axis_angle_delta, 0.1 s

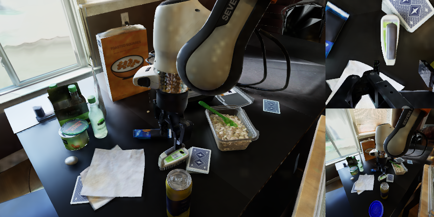R 440 167 119, 0 6 -100, -94 34 2, 59. Camera 203 503 538, 49 -63 -61, -80 -60 -3

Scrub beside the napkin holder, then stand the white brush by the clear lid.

position: 0.8 0.4 -0.3; rotation: 0.13 -0.63 0.76 1.6; gripper: 5.8
